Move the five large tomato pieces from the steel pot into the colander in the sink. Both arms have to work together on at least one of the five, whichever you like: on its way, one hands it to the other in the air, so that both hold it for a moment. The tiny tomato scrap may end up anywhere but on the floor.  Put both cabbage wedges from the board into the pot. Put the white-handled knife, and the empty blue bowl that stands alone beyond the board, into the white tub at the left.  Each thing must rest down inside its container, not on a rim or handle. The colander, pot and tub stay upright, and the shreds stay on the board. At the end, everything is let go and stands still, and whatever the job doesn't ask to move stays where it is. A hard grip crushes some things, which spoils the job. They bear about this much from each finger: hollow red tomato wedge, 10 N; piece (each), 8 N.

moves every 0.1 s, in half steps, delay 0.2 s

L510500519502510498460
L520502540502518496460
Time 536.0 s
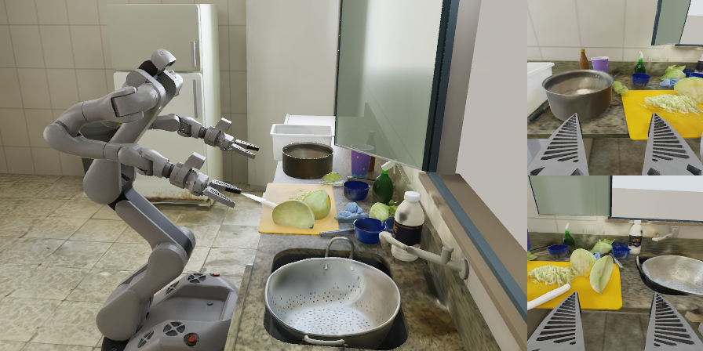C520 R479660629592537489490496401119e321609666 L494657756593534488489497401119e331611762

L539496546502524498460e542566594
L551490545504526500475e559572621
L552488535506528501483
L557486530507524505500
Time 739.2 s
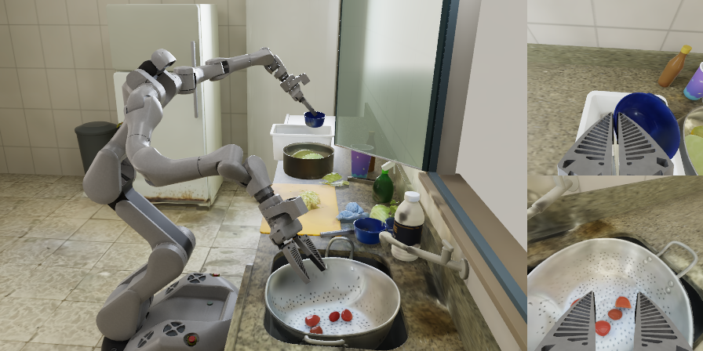C520 R538675527553574458439499421069e420622590 L570634856565576497498497400006e440561826

hold
L494506501499492506500
L486512503499484512500
L474522499499474512500
L463530494501468510500
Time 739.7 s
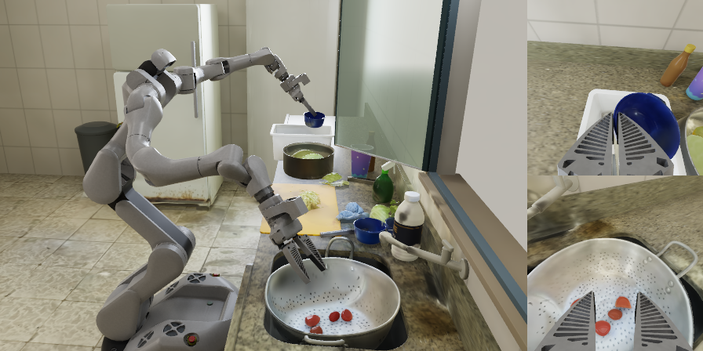C520 R538675527553574458439499421069e420622590 L569635856562579502506497400006e439561826

L450538501505466506500
L460528506506480497500
L453530509509480489500e415586517
L452556503507486493500e431590513
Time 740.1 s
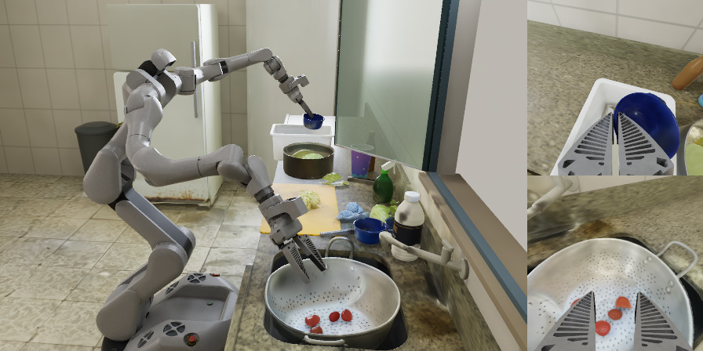C520 R538675527553574458439499421069e420622590 L566634856561578512523498403006e436564827

L436586506509482487500e402646526
L421602512510476481500e374696529
L415636519507476485500e382688526
L399632553503472490500e382658524
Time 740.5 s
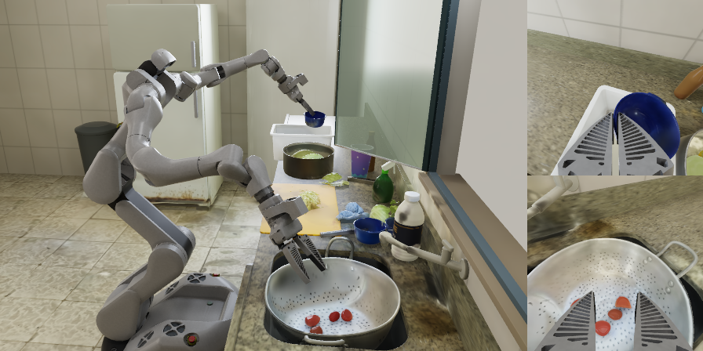C520 R538675527553574458439499421069e420622590 L569634850566573515522499403006e431573829

L390614582502470496500e388622522
L394594587502472500500e405586516
L418608567503482506500e437560508
L456612523501494512500
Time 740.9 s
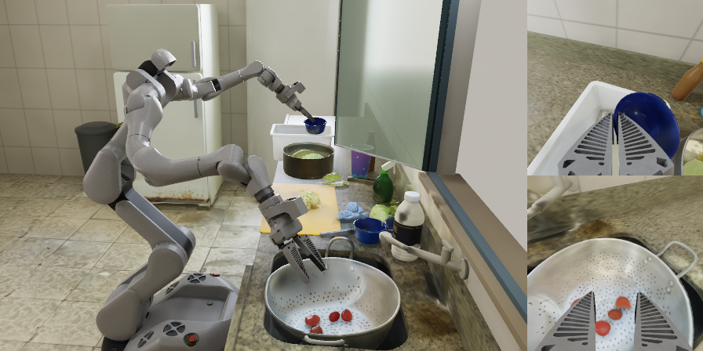C520 R538675527553574458439499421069e420622590 L560646856569569523533499406006e423589831

L489586495498500504504
L498564500
L496566496
L498542496
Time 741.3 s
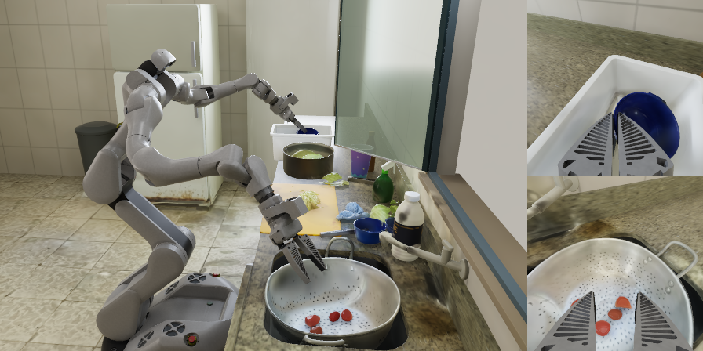C520 R538675527553574458439499421069e420622590 L557661857567570524534500406006e418596831

L500532498
L498532500
L496534500
L498528500
